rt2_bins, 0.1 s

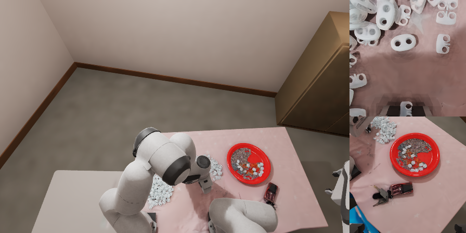R 113 -625 370, 21 24 -95, 74 -67 0, 78. L 242 -109 10, 0 -1 -100, -93 -37 0, 10. Camera -107 20 1199, 57 1 -82, -1 -100 -2

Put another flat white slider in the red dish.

0 128 128 128 128 128 128 0 125 122 140 128 128 122 234
